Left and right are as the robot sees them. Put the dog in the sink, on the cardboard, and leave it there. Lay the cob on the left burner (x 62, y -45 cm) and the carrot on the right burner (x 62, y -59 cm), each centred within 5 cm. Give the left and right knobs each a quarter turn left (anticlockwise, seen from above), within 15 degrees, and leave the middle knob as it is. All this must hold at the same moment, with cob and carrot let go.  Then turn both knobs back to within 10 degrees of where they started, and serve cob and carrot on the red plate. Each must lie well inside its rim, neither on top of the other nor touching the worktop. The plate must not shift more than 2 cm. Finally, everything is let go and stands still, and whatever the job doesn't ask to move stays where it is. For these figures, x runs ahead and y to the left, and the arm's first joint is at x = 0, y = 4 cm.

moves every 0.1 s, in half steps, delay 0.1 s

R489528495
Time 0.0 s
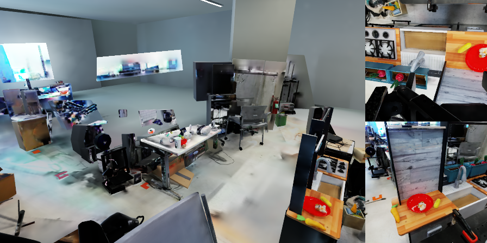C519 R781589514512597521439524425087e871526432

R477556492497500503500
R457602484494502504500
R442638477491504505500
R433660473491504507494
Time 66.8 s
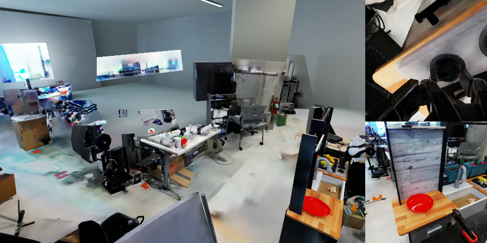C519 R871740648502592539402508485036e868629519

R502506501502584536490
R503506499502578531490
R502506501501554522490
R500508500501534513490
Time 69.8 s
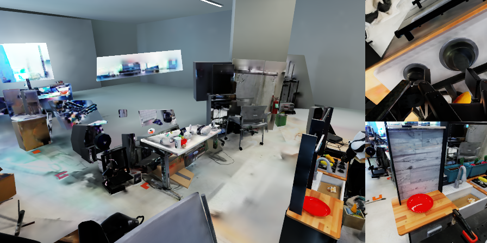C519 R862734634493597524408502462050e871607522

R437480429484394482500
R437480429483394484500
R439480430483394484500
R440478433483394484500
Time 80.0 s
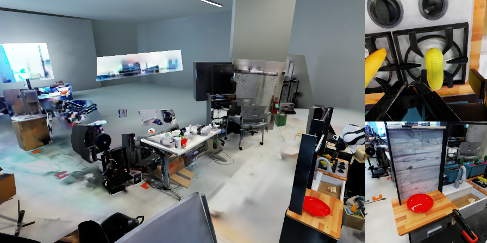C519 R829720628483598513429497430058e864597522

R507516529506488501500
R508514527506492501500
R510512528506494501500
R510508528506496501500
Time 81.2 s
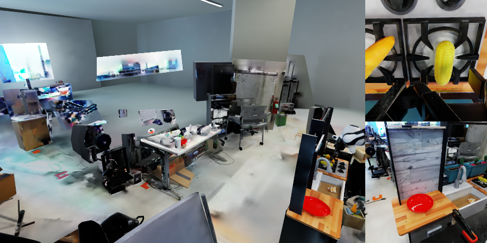C519 R830722633481597516435500424058e865602522

R501500494
R501500494
R501500494
R501500494
R501500494
R502500494
R502500494
R503498497
R503498497
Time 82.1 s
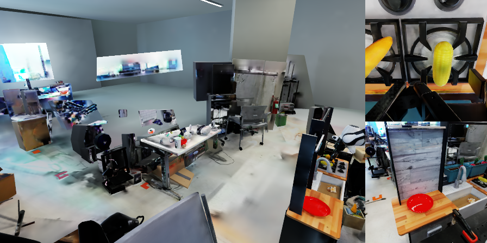C519 R830722632481597516435500424058e865602522

R503496499
R501496498
R500496500
R500496500
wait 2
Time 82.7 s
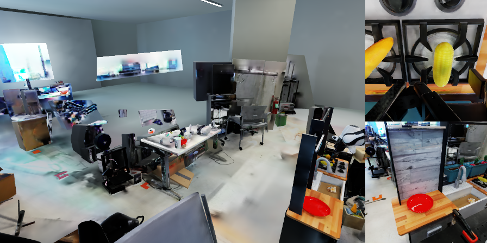C519 R830722632482597516435500424058e865602522

hold
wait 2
R488514512499506502500
R477526527499510502500
R473550532500508500500
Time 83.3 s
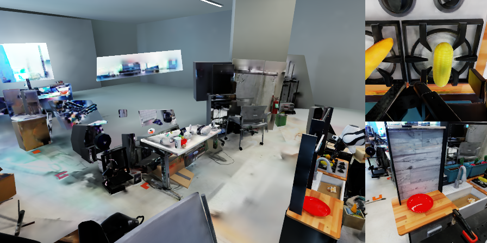C519 R830722632482597516434500425058e865603522

R472572536
R477578534
R485574530
R494554528
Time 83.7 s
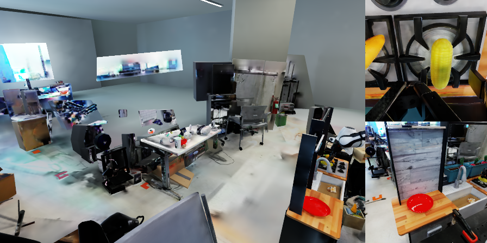C519 R826727634484597515433500426058e861609522

R500532524
R504518521
R503510519
R503514512
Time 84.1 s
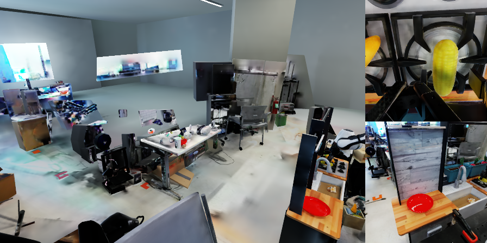C519 R825733636484597516432501427058e859618521

R501520507
R501522507
R504518511
R504510515
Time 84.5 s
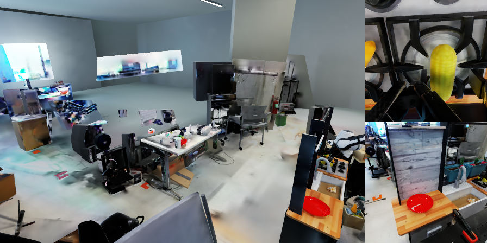C519 R825735634484598515432500427058e858619521

R505504518
R505498519505500504460
R504496521505500504460
R504496521505500504460
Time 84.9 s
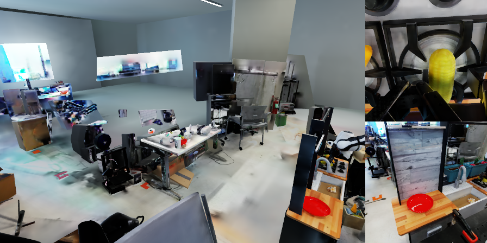C519 R825737634484598514432499427049e858621521

R505496519505500504460
R504498517504498502466
R503498514504498502473
R500498509502498501473
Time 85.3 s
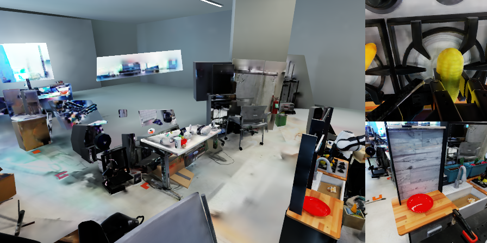C519 R826736635483597515431500427027e858622521

R498498504501500503473
hold
hold
hold
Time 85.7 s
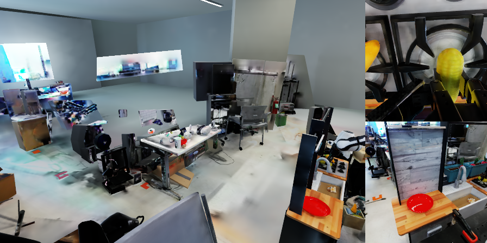C519 R826736636482597516432500427027e858623520

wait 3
R504472495
R507446494
R508406482
R508370466
R494390408497498497490
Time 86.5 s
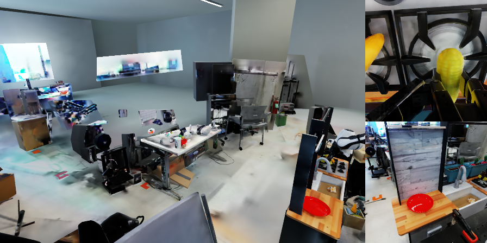C519 R826731638481597517432500427027e860617521

R483422353494500493490
R471470300491500492490
R467520248483500488490
R471556215480500487490
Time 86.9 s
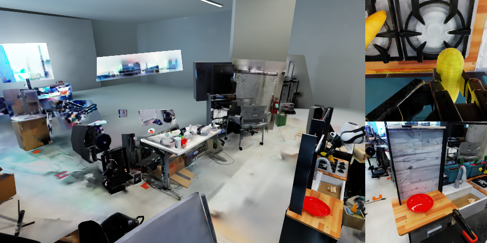C519 R820714633479595522432502426027e862596521

R477566207480502487490
R479546227486502487490
R479514262492504488490
R471490291497504488490
